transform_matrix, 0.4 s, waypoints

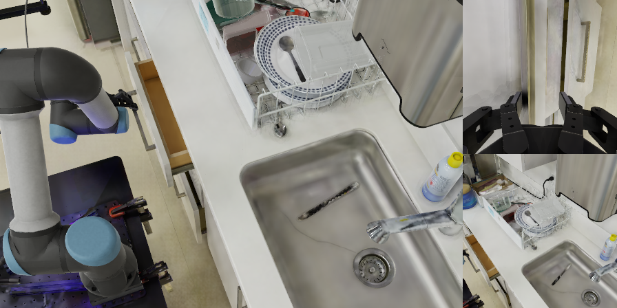R 182 519 -120, 65 0 -76, -76 0 -65, 46. Camera 132 -587 1419, 17 47 -86, 94 -34 0
matrix: -0.002 -0.762 0.648 0.182 -1.000 -0.001 -0.005 0.519 0.004 -0.648 -0.762 -0.120; gripper: 0.046

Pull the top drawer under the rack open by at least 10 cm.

matrix: 0.002 -0.762 0.647 0.152 -1.000 -0.006 -0.003 0.518 0.006 -0.647 -0.762 -0.119
